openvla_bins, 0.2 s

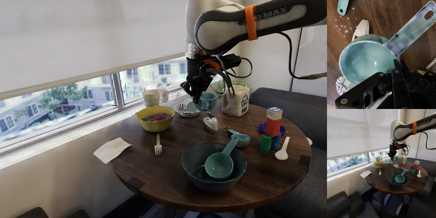R 121 -34 730, 5 82 57, -85 34 -41, 4. Camera 423, -9 -92 -39

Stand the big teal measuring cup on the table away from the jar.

120 142 126 128 132 127 0
